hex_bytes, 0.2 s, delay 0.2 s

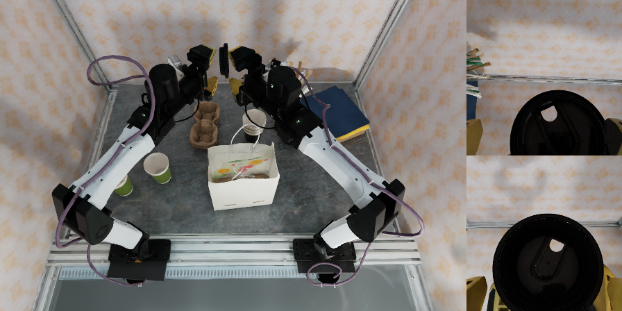R -11 521 556, -63 3 78, 2 100 -2, 85. L -56 533 581, 58 4 81, 2 -100 4, 85. Camera 970, -1 87 49, 100 1 0

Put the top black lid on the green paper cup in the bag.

8008008008008008001D38087FB8027F48117FC131
